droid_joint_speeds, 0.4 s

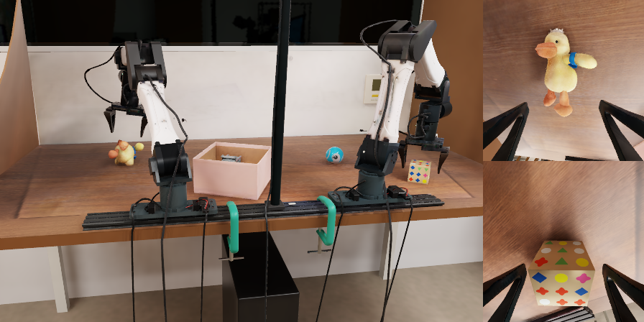R joints -55 102 62 -50 0 -18, 167 -490 42, 1 0 -100, -61 -79 0, 93. L joints 15 138 134 -83 -9 21, 449 397 116, 0 17 -99, -10 -98 -17, 92. Camera -875 224 422, 94 -15 -30, -16 -99 0

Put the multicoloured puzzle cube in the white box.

[-0.01, 0.00, 0.00, 0.00, 0.00, -0.01, 0.68, 0.00, 0.00, 0.00, 0.00, 0.00, 0.00, 0.00]
